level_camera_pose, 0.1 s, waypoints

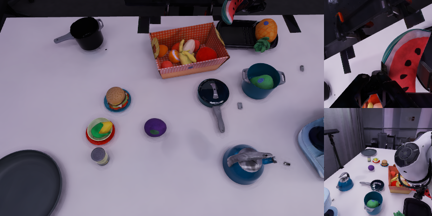R 267 563 719, -47 78 40, 76 60 -27, 51. Camera 721, 0 89 45, 100 0 0
R567641430453578540576560473051

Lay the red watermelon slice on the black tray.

R575651432449576540556564448011
